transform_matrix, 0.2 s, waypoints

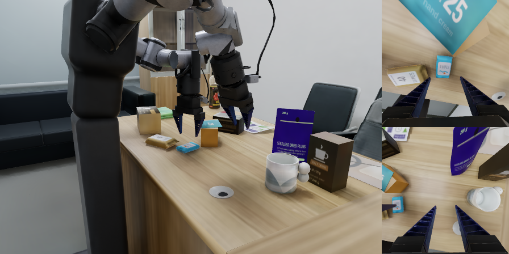R 338 -340 163, 42 8 -90, 18 -98 -1, 50. L 277 -94 72, 1 -4 -100, 39 -92 4, 78. Camera -227 -1045 427, 45 84 -29, 88 -48 0
right matrix: 0.888 0.179 0.423 0.338 0.159 -0.984 0.083 -0.340 0.431 -0.007 -0.902 0.163; gripper: 0.050
left matrix: 0.922 0.386 0.014 0.277 0.386 -0.922 -0.043 -0.094 -0.003 0.045 -0.999 0.072; gripper: 0.078

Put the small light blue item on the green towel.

right matrix: 0.889 0.179 0.421 0.338 0.158 -0.984 0.084 -0.340 0.430 -0.008 -0.903 0.163
left matrix: 0.964 0.267 0.008 0.276 0.267 -0.963 -0.044 -0.091 -0.004 0.044 -0.999 0.051
